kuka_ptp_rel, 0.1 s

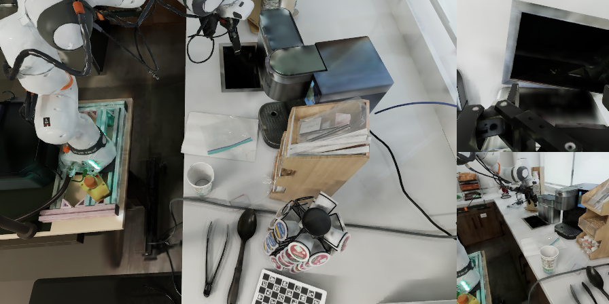R joints 7 10 22 -110 -10 130 25, 571 288 185, 18 3 -98, -15 99 0, 88. Camera 473 -572 1002, 4 45 -89, 100 -8 0

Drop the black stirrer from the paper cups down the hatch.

GRIP(88.2)
